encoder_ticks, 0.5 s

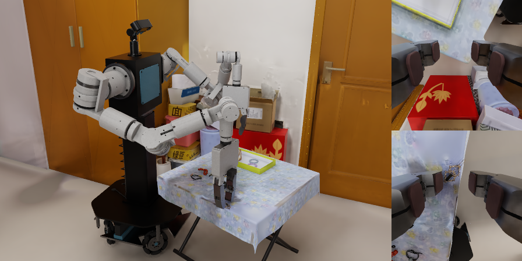R joints 162 -86 55 47 -143 111 39, 585 -312 23, 1 0 -100, -30 -95 0, 58. L joints -137 -79 129 -113 -54 135 23, 457 340 111, 0 0 -100, -100 2 0, 71. Camera 946 -1676 873, -32 88 -34, 94 34 0
3895,1069,2678,2586,416,3308,2494,58,488,1154,3521,757,1433,3585,2306,71

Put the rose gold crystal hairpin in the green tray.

3916,1074,2654,2565,445,3297,2278,58,485,1152,3523,761,1434,3583,2307,71
